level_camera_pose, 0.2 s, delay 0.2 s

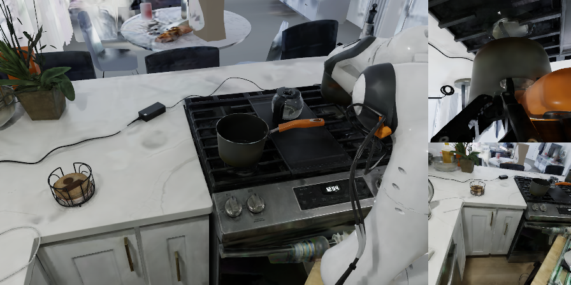R 504 564 1046, 9 67 73, -99 -1 13, 27. Camera 767, 0 62 79, 100 -1 0
R626641511509567573401499513027

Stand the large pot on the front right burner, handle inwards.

R621639506521566572404500528000
